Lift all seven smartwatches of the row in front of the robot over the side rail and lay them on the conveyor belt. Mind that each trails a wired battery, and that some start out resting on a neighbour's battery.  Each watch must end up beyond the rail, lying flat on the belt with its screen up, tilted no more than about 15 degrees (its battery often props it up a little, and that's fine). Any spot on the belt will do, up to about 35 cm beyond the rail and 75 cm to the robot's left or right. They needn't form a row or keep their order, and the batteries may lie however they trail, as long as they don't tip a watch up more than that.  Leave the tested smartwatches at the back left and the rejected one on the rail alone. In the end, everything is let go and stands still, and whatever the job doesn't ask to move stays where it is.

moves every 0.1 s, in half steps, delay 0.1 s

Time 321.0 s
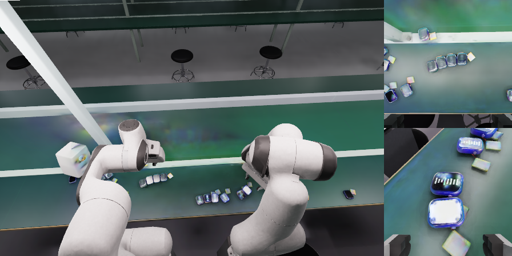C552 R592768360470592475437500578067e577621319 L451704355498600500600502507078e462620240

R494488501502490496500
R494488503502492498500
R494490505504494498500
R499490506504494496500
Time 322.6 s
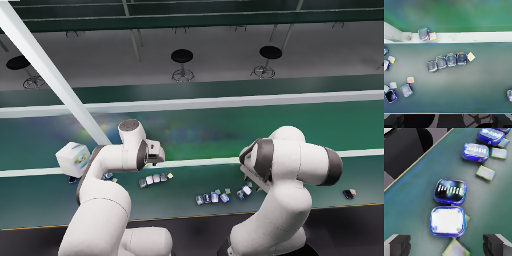C552 R590766359472593476433499574067e577619315 L451704355498600500600502507078e462620240

R502504498
R502504498
R500504498
hold
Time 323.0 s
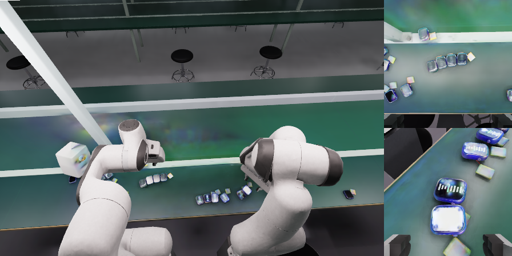C552 R591766359472593476434499575067e577619315 L451704355498600500600502507078e462620240

hold
hold
hold
R502504502
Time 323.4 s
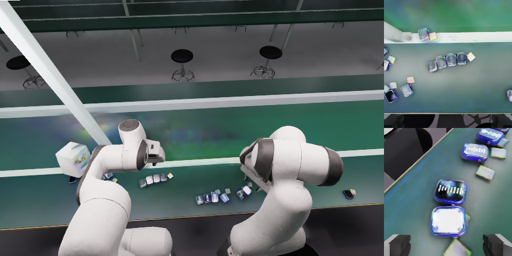C552 R590766359472593476434500575067e577619315 L451704355498600500600502507078e462620240

R502504502
R502504500
hold
hold
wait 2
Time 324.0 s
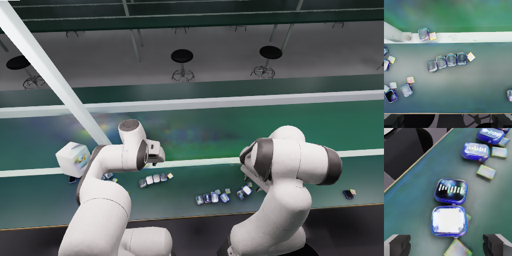C552 R591766358472593475434500575067e577620315 L451704355498600500600502507078e462620240

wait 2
R491510495
R483522488500498500500
R476534484
R476540482
R482538484502500500500
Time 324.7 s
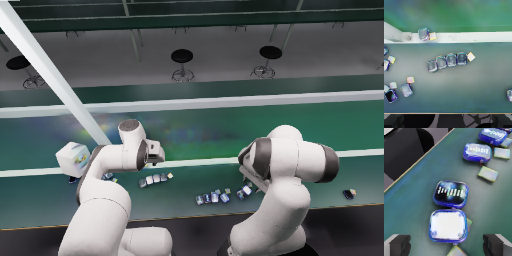C552 R589768358472592473433502574067e576620317 L451704355498600500600502507078e462620240

R488534485
R493528489
R495524490506500501500
R497522494506500501500
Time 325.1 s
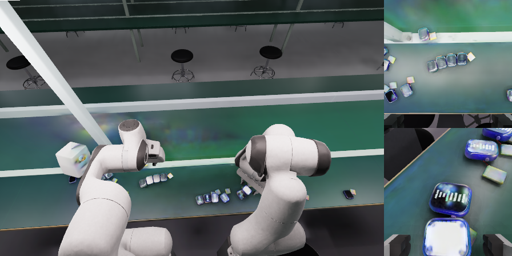C552 R586773356473592471432503574067e575623322 L451704355498600500600502507078e462620240

R497520494506502501500
R498520496506502501500
R498516498508502501500
R500514498508500501500
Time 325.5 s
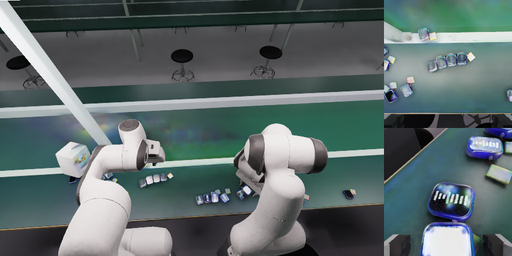C552 R585775355473592471432503574067e574624324 L451704355498600500600502507078e462620240

R502510500508500499500
R502506500506502499500
R502504502506502501500
R502504502506502501500
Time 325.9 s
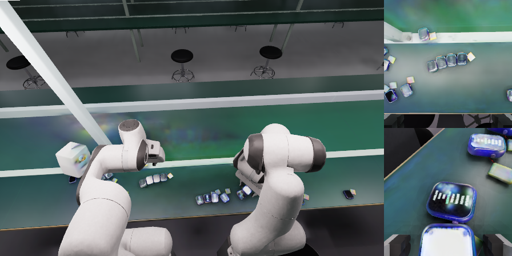C552 R585776354473592471432503573067e574625325 L451704355498600500600502507078e462620240

R502504502506502501495
R502504500506502499495
R502502498504500500491
R500502496502500500491
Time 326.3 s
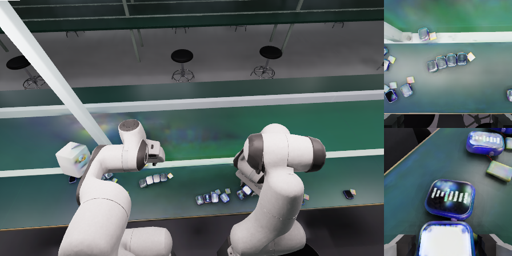C552 R586777355473593474433501574058e574625325 L451704355498600500600502507078e462620240

R499500494500500500495
R500498496500500500491
R500498496500500500495
R500498496500500500495
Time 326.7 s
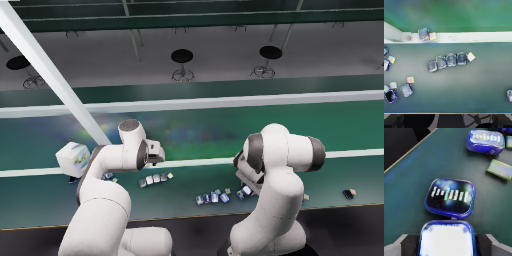C552 R586777355473593474433501574050e574625326 L451704355498600500600502507078e462620240

R500498496500500500495
R500498496500500500506
R500498496
R500498496
R500498496
R500498496
R500498496
R500498496
R502488496
R504476498
R507454507500504500500
R512434515500508500500
R516424540500512500500
R515420563500514502500
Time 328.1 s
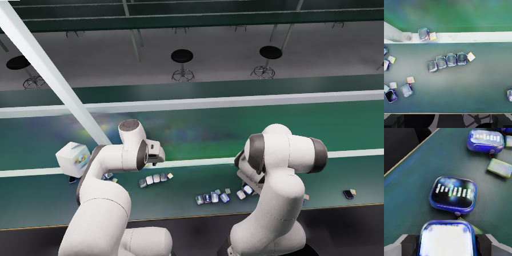C552 R587775356473593475434501575050e575624324 L451704355498600500600502507078e462620240

R515436585500514502500
R521452598498514502500
R527470602496514500500
R533482603494512499500
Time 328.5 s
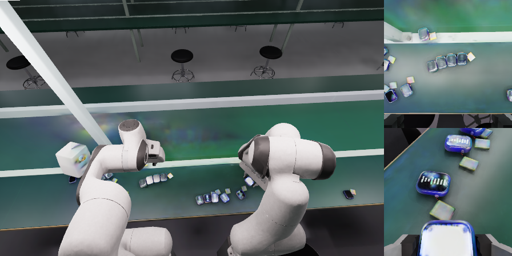C552 R589767366470593480439498579050e576622320 L451704355498600500600502507078e462620240

R541494602492512499500
R543502602490512497500
R545506604490514497500
R544508606490514497500
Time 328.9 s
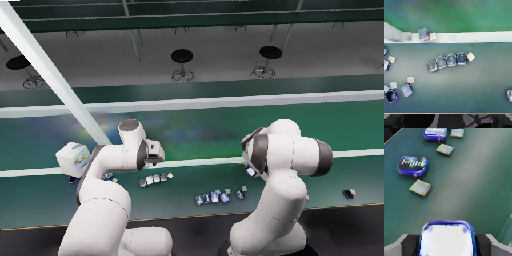C552 R593765380468593482444497583050e577624324 L451704355498600500600502507078e462620240

R542506606490514499500
R540504606492514499500
R538502609492514501500
R536500609492516501500
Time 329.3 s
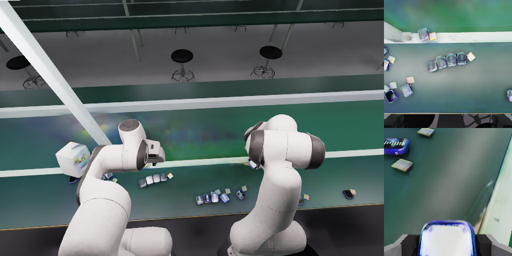C552 R599766393468593483449498586050e578629332 L451704355498600500600502507078e462620240

R534500611494516501500
R532500613494516501500
R528500614494518501500
R526498614494518501500
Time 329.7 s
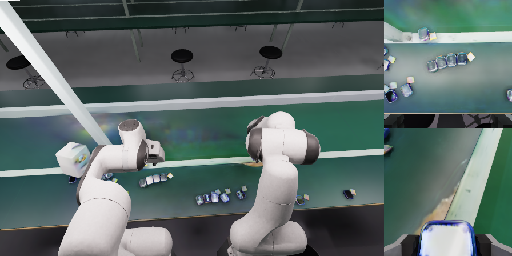C552 R604766407467593485454498589050e580635339 L451704355498600500600502507078e462620240

R520500614494518501500
R518502615494516501500
R511502587494512501500
R506514576494512503500
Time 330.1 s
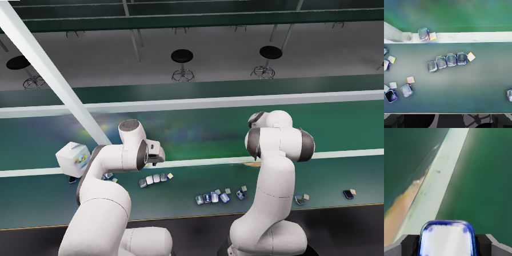C552 R606766421466593487460498592050e582642345 L451704355498600500600502507078e462620240

R503520564494512503500
R500524560494512501500
R501516550494510501500
R502516540494508501500
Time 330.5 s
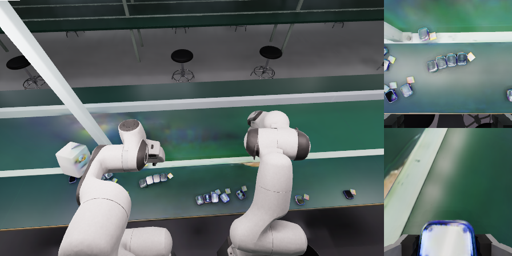C552 R606771428465593488464498593050e583649349 L451704355498600500600502507078e462620240

R503514530494506501500
R503512524496506500500
R502508522496504500500
R502502520
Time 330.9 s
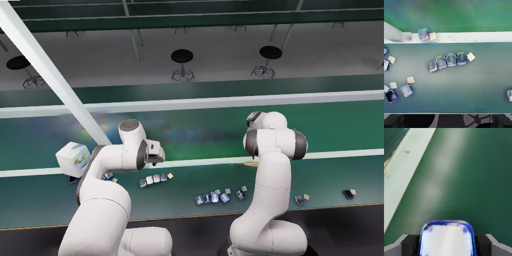C552 R606775430465593488465499594050e584653352 L451704355498600500600502507078e462620240

R504500520
R504502520
R504502520
R504502520
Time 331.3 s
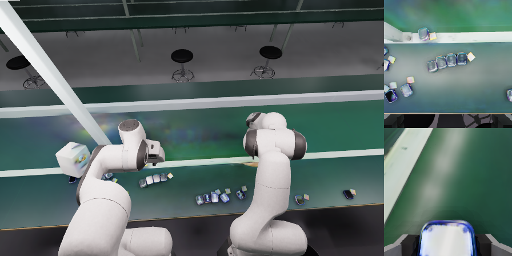C552 R606776430465593488465499594050e584654353 L451704355498600500600502507078e462620240

R504504520
R504504520
R504504520
R504504520
R504504520
R504504516
R501504510
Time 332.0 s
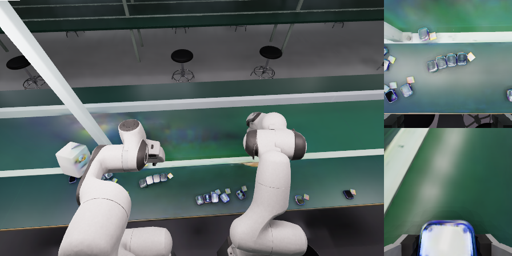C552 R607777432464593488465499594050e584655353 L451704355498600500600502507078e462620240

R500502504
hold
hold
hold
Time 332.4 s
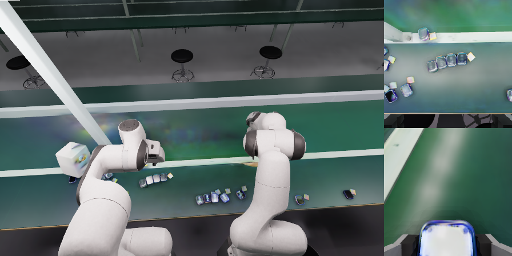C552 R607777433464593488466499594050e585656354 L451704355498600500600502507078e462620240

hold
R500496498
R500490500
R500486500498500500520
R500482498498500500520
R500468496498500500514
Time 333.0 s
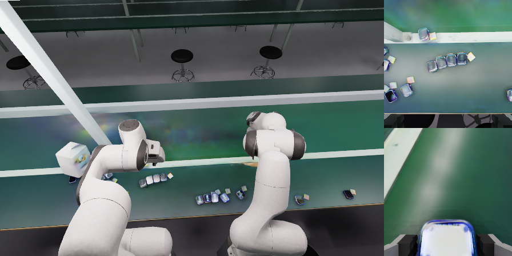C552 R607777433464593488467499594062e585656354 L451704355498600500600502507078e462620240

R499452492
R493436471498498500500
R486422447498494500500
R479424416498492498500
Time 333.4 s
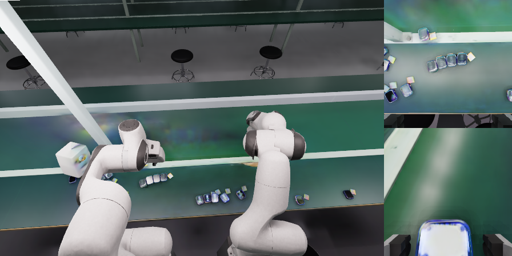C552 R606775434464592488467499594067e584655353 L451704355498600500600502507078e462620240

R474434390498490498500
R468446373498486496500
R466458367499484494500
R463464365499484494500
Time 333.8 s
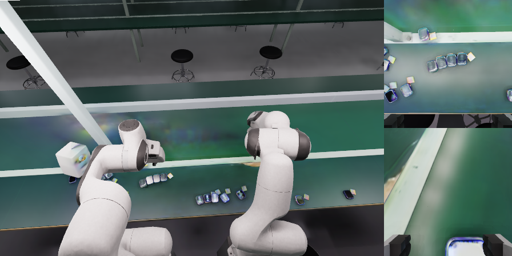C552 R604771425462592487466500594067e584647348 L451704355498600500600502507078e462620240

R461466365501484494500
R462466367502484496500
R462466369504482496500
R462466369504482496500
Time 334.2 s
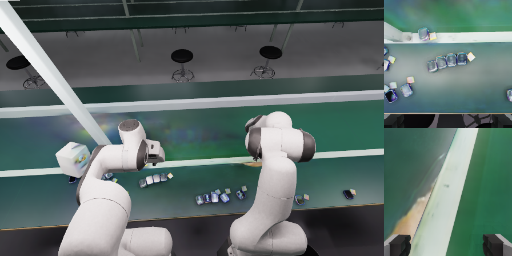C552 R600771410463592484463501593067e582640342 L451704355498600500600502507078e462620240

R462466369504482496500
R462466369502482496500
R460466372504482496500
R460466372504482496500
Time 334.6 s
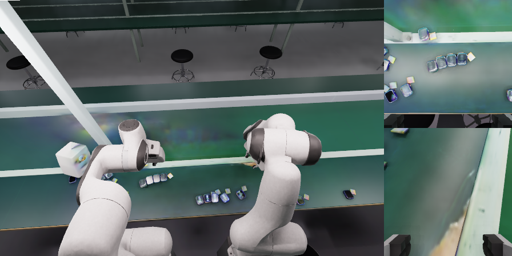C552 R596770396464592483459501591067e581633336 L451704355498600500600502507078e462620240

R460468372504482496500
R460468372504482496500
R462468371504482496500
R462468371504480496500
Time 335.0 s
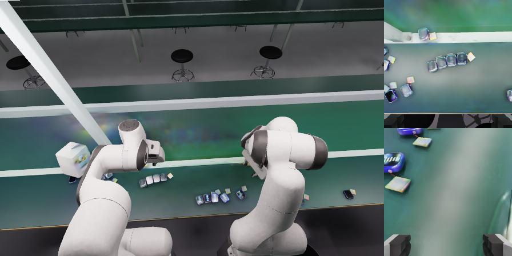C552 R591770382465592481456502590067e579628329 L451704355498600500600502507078e462620240

R462470373504480496500
R469470401506482497500
R470470409506484497500
R473472416506484497500
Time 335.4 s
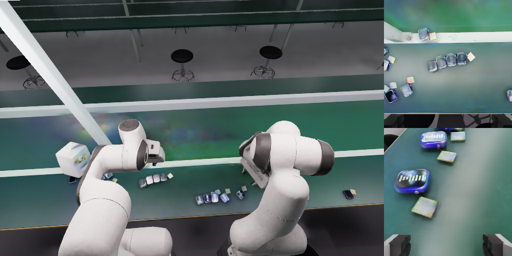C552 R588770369466592479453503588067e579624323 L451704355498600500600502507078e462620240

R473474418506486497500
R474476428506486497500
R477476434506486497500
R477476440506486499500
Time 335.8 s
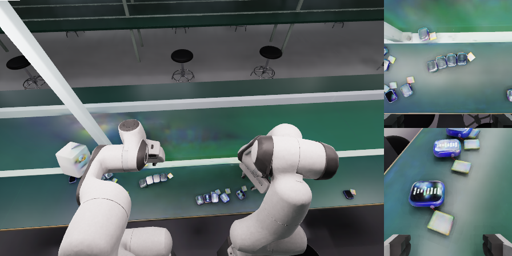C552 R586769362467592478451503587067e578621319 L451704355498600500600502507078e462620240

R480476444506486499500
R480478448506486499500
R481478450506486497500
R481478450506488497500
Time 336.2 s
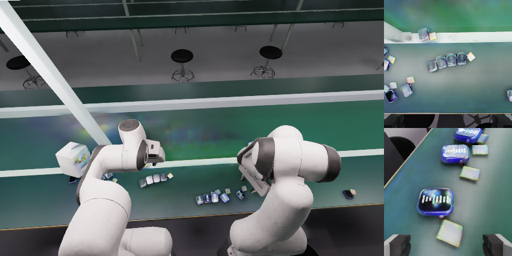C552 R585769358467592478449503586067e578620317 L451704355498600500600502507078e462620240

R481478450506488497500
R483478454506488499500
R484478460506490499500
R486480465506490499500
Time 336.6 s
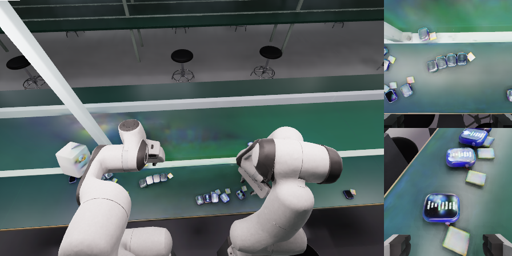C552 R584769355468592477449503586067e578620316 L451704355498600500600502507078e462620240

R487480469506490499500
R487480471506490499500
R487480471506490499500
R489480473506492499500
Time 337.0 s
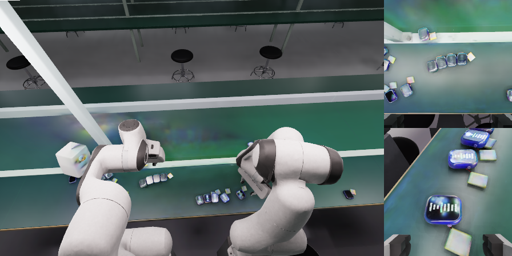C552 R583768354468592478448503585067e578619314 L451704355498600500600502507078e462620240

R491482477504494500500
R495486487
R499490494
R504496502
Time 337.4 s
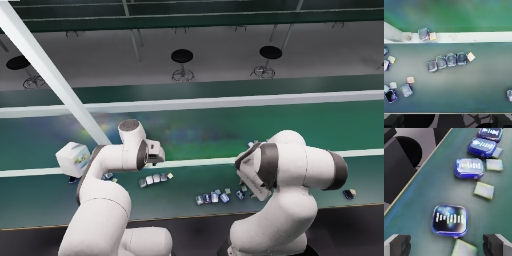C552 R582766351469592478445501583067e577617310 L451704355498600500600502507078e462620240

R504502504
R504504504
R502506504
R502506504
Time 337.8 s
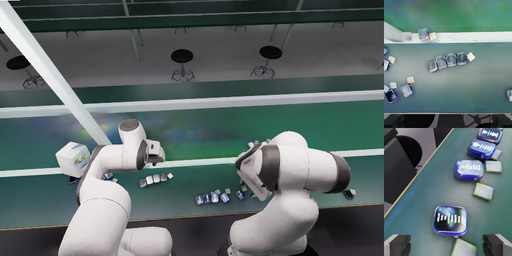C552 R582765351469593479445500583067e577617308 L451704355498600500600502507078e462620240

R500506504
R500506504
R500506504
R500506504
R502506504
R502506504
R502506504
R500504502
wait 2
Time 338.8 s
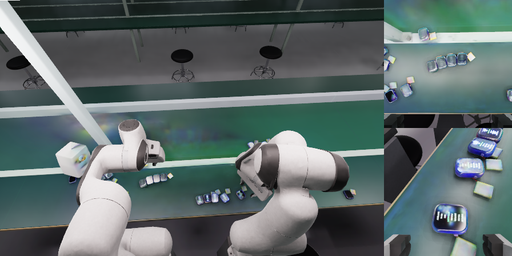C552 R582766351469593479445501583067e577617310 L451704355498600500600502507078e462620240

hold
hold
hold
R485508496500504500500
R475520491502510500500
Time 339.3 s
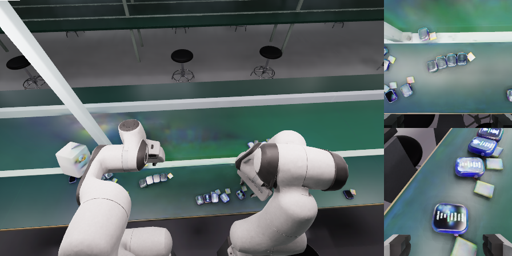C552 R582766351469593478445501583067e577618310 L451704355498600500600502507078e462620240

R468532487502512500500
R468540485502514500500
R476540482504510500500
R484538482504506500500
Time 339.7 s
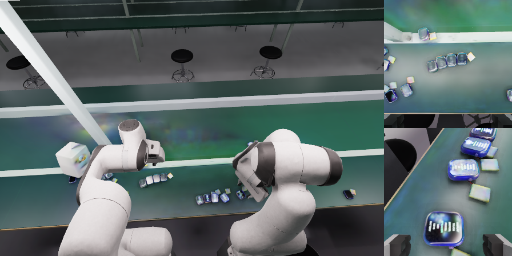C552 R578769351467592480450502587067e576619313 L451704355498600500600502507078e462620240

R492532485
R495526490
R495522494
R496520498
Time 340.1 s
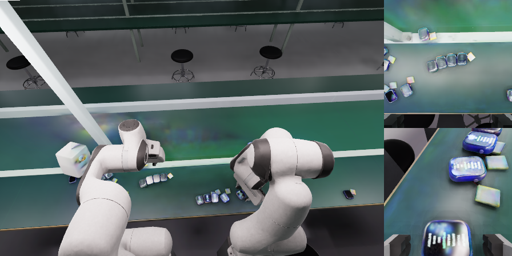C552 R576774349467592480452502588067e575621318 L451704355498600500600502507078e462620240

R496520498506498499500
R498518500
R500514500
R502510502
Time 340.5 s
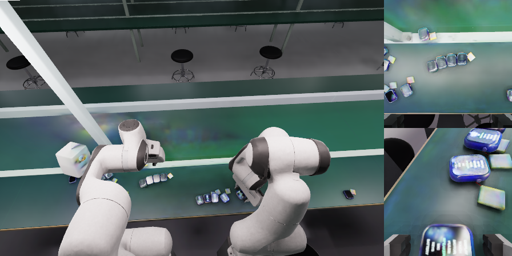C552 R575776348467592479452502587067e574622321 L451704355498600500600502507078e462620240

R502508502
R502506502506500499500
R502504502
R502502500502500500495
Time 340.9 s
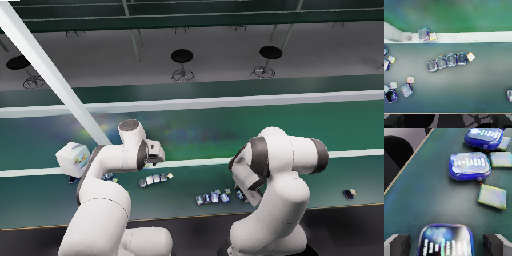C552 R575777348468593481451501587067e574623322 L451704355498600500600502507078e462620240

R502502500502502502495
R504500500502502502491
R504500500500502502491
R502500500500500500491
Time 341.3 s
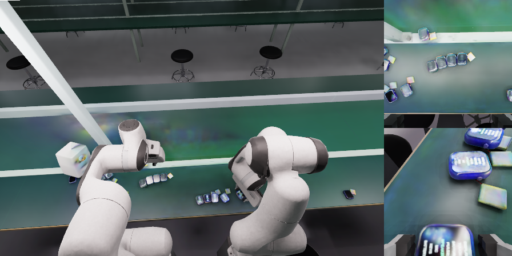C552 R575777348467593482452500588054e574623322 L451704355498600500600502507078e462620240

R500500500500500500491
R498500500500500500495
R498500500500500500495
R498500500500500500495
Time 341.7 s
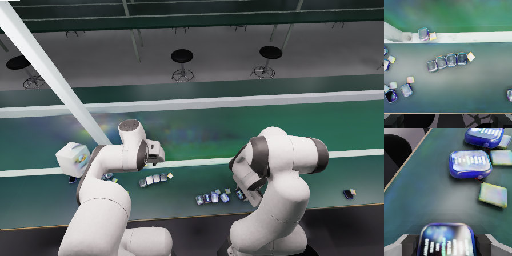C552 R576777348467593482452500588050e575623322 L451704355498600500600502507078e462620240

R500500500500500500506
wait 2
R502488500
R504476500
R507454507
R510432515500502500500
R508422537500506500500
R504420556500508502500
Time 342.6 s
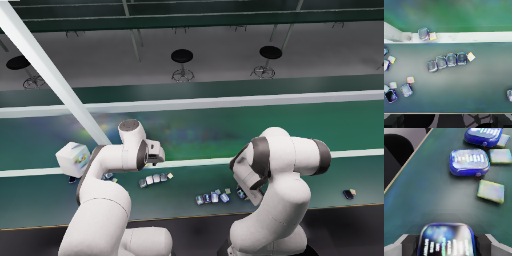C552 R577775350468593481451501587050e575622320 L451704355498600500600502507078e462620240

R502434572500508502500
R501454580500506502500
R503470582498506500500
R507482582496504500500
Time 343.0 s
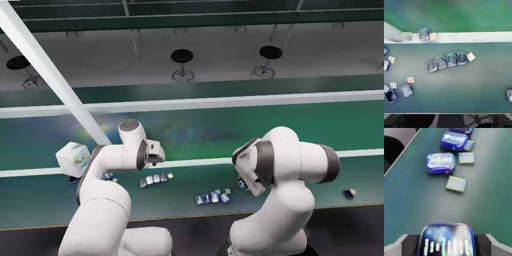C552 R578767361467593485455498589050e576619315 L451704355498600500600502507078e462620240

R511492581494504499500
R515500583492504499500
R519504584490506499500
R519506586490506499500
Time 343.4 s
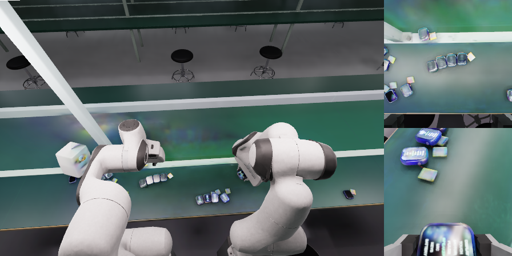C552 R578765375466593488457496590050e576621319 L451704355498600500600502507078e462620240

R522504588490504499500
R524502588492504497500
R524500588492504497500
R524498588492506497500
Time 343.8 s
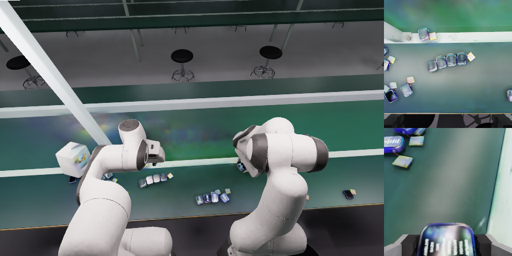C552 R580766388465593488459496591050e577625326 L451704355498600500600502507078e462620240

R522498588492506497500
R522496588492506497500
R522496588492504497500
R522496590492504497500
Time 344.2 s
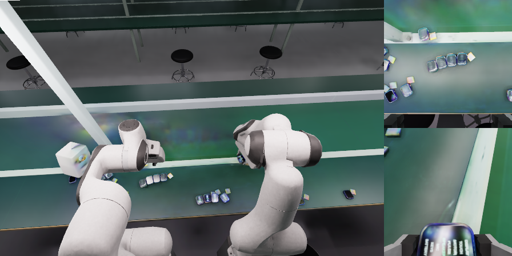C552 R582766402464593489462496592050e577630333 L451704355498600500600502507078e462620240

R520496590492504497500
R520496590491504495500
R518498591491504495500
R514498591491504495500
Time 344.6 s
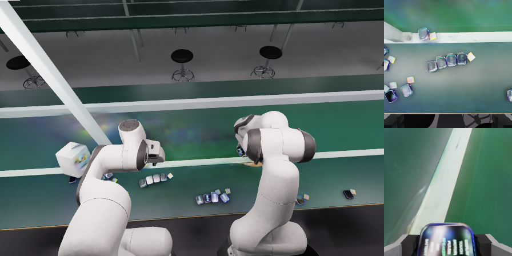C552 R583767415463592490464496593050e578636340 L451704355498600500600502507078e462620240

R513498565491504495500
R510508555491504495500
R509516545491504495500
R508518539491504495500
